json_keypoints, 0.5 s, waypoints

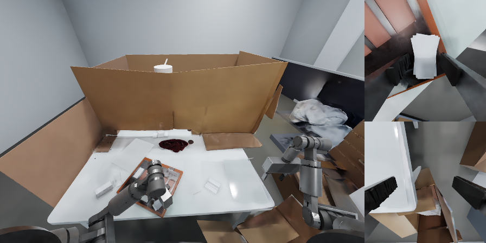R 472 -536 58, -1 2 -100, -1 -100 -2, 96. L 358 114 36, 0 0 -100, -78 -63 0, 50. Base. Camera 58 -2 767, 82 1 -58, 1 -100 0
{"right": {"points": [473.8, -538.1, 178.1, 472.9, -478.3, 59.1, 471.7, -594.0, 57.2]}, "left": {"points": [357.7, 114.0, 156.1, 330.2, 91.9, 36.1, 384.9, 136.2, 36.1]}, "base": [0.0, 0.0, 0.000]}

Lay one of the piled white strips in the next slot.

{"right": {"points": [473.8, -538.2, 178.2, 472.8, -478.4, 59.1, 471.7, -594.1, 57.3]}, "left": {"points": [357.0, 113.8, 155.9, 338.8, 99.6, 36.0, 374.6, 128.2, 35.9]}}
